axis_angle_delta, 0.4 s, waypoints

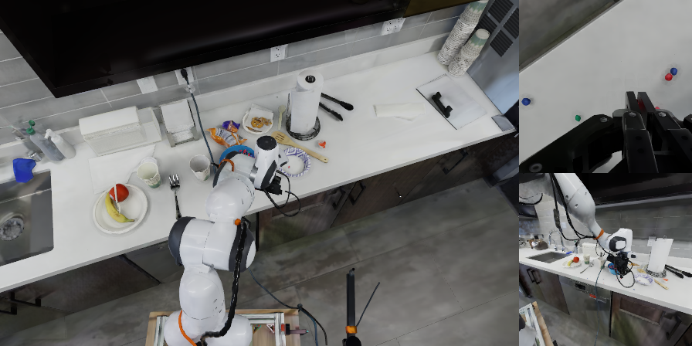R 578 -182 57, 1 -1 -100, 28 96 -1, 6. Camera -52 -147 1360, 47 -1 -88, -1 -100 0

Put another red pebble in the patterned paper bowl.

position: 9.9 -10.5 1.5; rotation: -0.12 -0.56 0.82 1.1; gripper: 0.0
